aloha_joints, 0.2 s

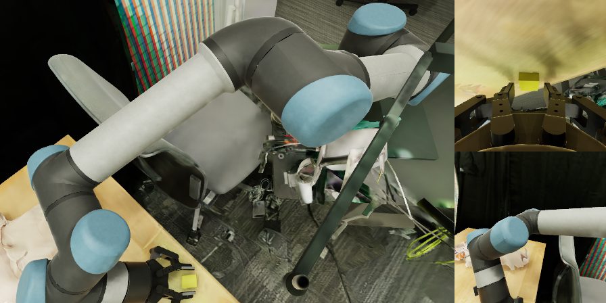R joints -142 -25 40 -64 -70 20, 405 593 5, -70 -12 -71, 17 -98 0, 40. Camera 320 628 689, 3 -46 -89, -100 -7 1
[-2.477, -0.431, 0.701, -1.115, -1.229, 0.357, 0.47]

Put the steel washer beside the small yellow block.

[-2.478, -0.444, 0.687, -1.089, -1.229, 0.357, 0.46]
